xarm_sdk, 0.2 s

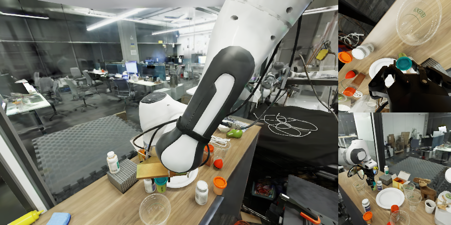R 564 140 98, 9 -7 -99, 68 74 1, 51. Camera 267 383 541, 64 -66 -40, -73 -68 -5
arm.set_servo_cartesian([563.9, 140.3, 98.5, 179.5, 6.6, 137.3])
arm.set_gripper_position(526)

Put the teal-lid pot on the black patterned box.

arm.set_servo_cartesian([582.6, 159.9, 153.6, 180.3, 5.5, 141.3])
arm.set_gripper_position(105)
